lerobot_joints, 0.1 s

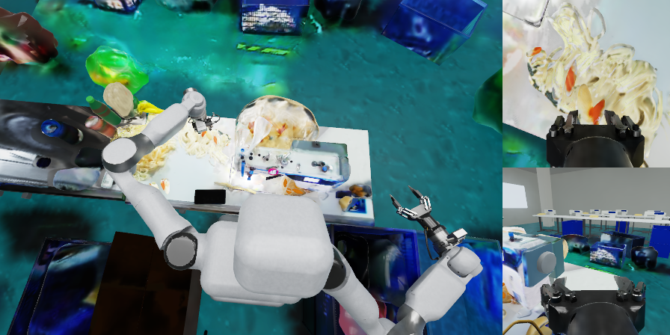R joints -117 45 99 86 52 -4 -75, 295 -570 215, 84 47 -26, 49 -87 1, 88. L joints 146 45 -100 -76 10 -34 66, 572 300 34, 8 3 -100, -41 91 0, 47. Camera 22 18 1155, 32 2 -95, 9 -100 1
{"right_j1.pos": -117.3, "right_j2.pos": 45.3, "right_j3.pos": 98.9, "right_j4.pos": 85.8, "right_j5.pos": 52.1, "right_j6.pos": -4.2, "right_j7.pos": -75.1, "right_grip.pos": 100, "left_j1.pos": 146.2, "left_j2.pos": 44.8, "left_j3.pos": -99.8, "left_j4.pos": -76.2, "left_j5.pos": 10.1, "left_j6.pos": -33.8, "left_j7.pos": 65.7, "left_grip.pos": 54}

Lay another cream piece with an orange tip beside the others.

{"right_j1.pos": -117.3, "right_j2.pos": 45.3, "right_j3.pos": 98.9, "right_j4.pos": 85.8, "right_j5.pos": 52.1, "right_j6.pos": -4.2, "right_j7.pos": -75.1, "right_grip.pos": 100, "left_j1.pos": 145.0, "left_j2.pos": 43.8, "left_j3.pos": -99.9, "left_j4.pos": -77.9, "left_j5.pos": 9.0, "left_j6.pos": -33.6, "left_j7.pos": 67.1, "left_grip.pos": 42}
